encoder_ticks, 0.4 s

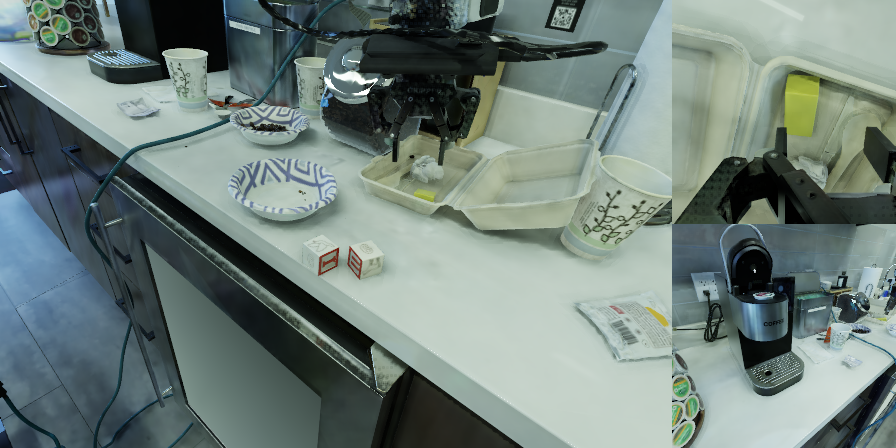R joints -32 51 -3 -59 5 120 -62, 685 -447 77, 15 -6 -99, -43 90 -12, 60. Camera 218 -685 302, 64 52 -57, 67 -74 7
1683,2625,2019,1375,2102,3418,1340,60

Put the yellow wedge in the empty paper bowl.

1627,2666,2063,1403,2171,3437,1323,52
